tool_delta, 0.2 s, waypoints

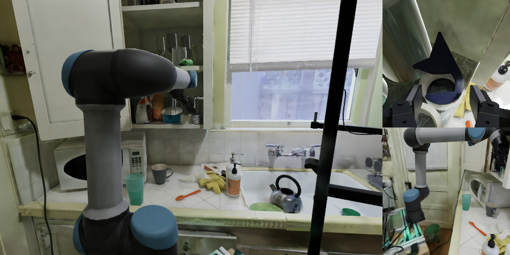R 1 134 1032, 58 78 22, 36 -1 -93, 48. Camera 573, 0 22 98, 100 2 0

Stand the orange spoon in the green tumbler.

R504505486501501500476
